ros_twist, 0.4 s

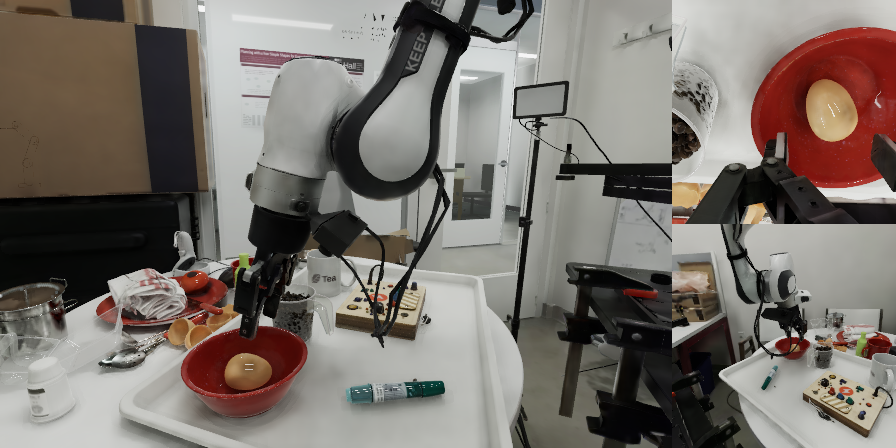R 620 138 100, 22 7 -97, -17 99 3, 59. Camera 345 492 322, 40 -90 -19, -91 -41 0

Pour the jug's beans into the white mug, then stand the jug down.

twist: {linear: {x: -0.022, y: -0.113, z: 0.024}, angular: {x: -0.04, y: 0.10, z: -0.33}}
gripper: {position: 0.053}
